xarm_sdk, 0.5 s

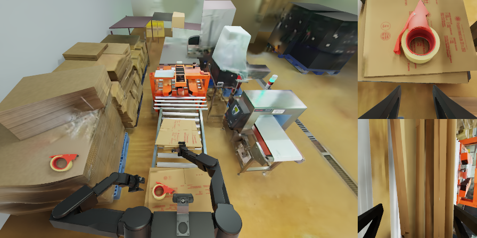R 666 -19 928, 75 28 -59, 62 -2 78, 92. L 257 258 1069, -1 -61 -79, -100 0 1, 45. Camera -73 45 2155, 67 -4 -74, -2 -100 3
right.set_servo_cartesian([665.8, -18.6, 927.7, 127.0, -11.0, 102.4])
right.set_gripper_position(782)
left.set_servo_cartesian([257.1, 258.0, 1069.5, 179.4, -37.5, -89.8])
left.set_gripper_position(380)

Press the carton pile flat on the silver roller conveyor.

right.set_servo_cartesian([665.9, -7.9, 929.1, 126.8, -11.0, 103.1])
right.set_gripper_position(789)
left.set_servo_cartesian([257.1, 257.9, 1069.4, 179.4, -37.4, -89.8])
left.set_gripper_position(383)
